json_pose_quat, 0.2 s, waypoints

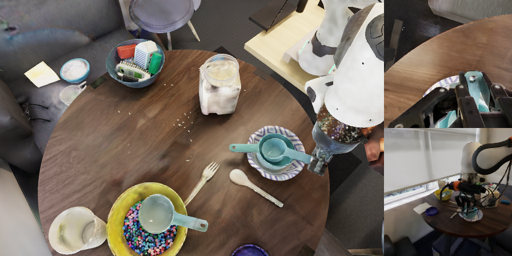R 556 249 91, -3 14 -99, 96 28 1, 21. Camera 886 207 626, -30 -35 -89, -74 67 -1
{"arm": {"position": [0.556, 0.249, 0.091], "rotation": [0.054, -0.599, -0.798, -0.047], "gripper": 0.021}}

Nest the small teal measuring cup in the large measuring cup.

{"arm": {"position": [0.556, 0.250, 0.078], "rotation": [0.051, -0.590, -0.805, -0.048], "gripper": 0.000}}
